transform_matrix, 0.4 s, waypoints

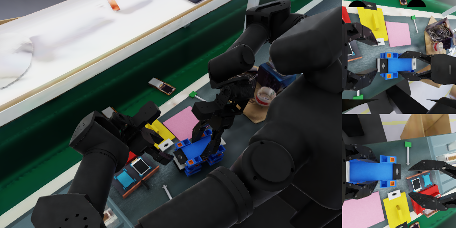R 239 80 86, 10 36 -93, 96 -27 0, 54. L 302 183 110, -16 -55 -82, -96 28 0, 70. Camera -56 497 862, 47 -44 -77, -69 -73 0
right matrix: 0.250 0.963 0.097 0.239 0.894 -0.268 0.359 0.080 0.372 -0.003 -0.928 0.086; gripper: 0.054
left matrix: -0.231 -0.960 -0.160 0.302 -0.783 0.281 -0.555 0.183 0.578 -0.003 -0.816 0.110; gripper: 0.070

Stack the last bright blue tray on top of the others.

right matrix: 0.255 0.961 0.105 0.239 0.891 -0.276 0.362 0.080 0.377 0.002 -0.926 0.077; gripper: 0.040
left matrix: -0.232 -0.959 -0.160 0.302 -0.783 0.282 -0.554 0.183 0.577 -0.003 -0.817 0.110
